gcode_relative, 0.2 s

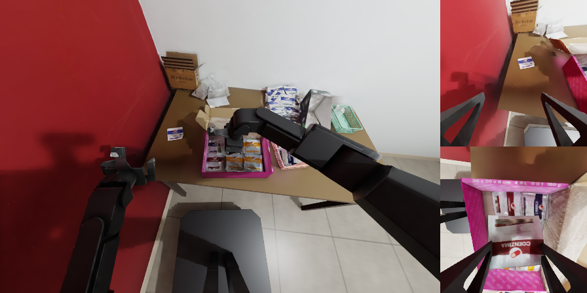R 511 -26 139, 2 20 -98, 100 -1 2, 74. L 416 311 195, 85 12 -52, 4 -99 -15, 99. Base. Camera 219 24 637, 50 -2 -87, -2 -100 2

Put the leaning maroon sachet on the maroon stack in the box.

T1 G91 G1 X-17.5 Y41.8 Z-26.4 A2.4 B0.5 C1.1 S69.3
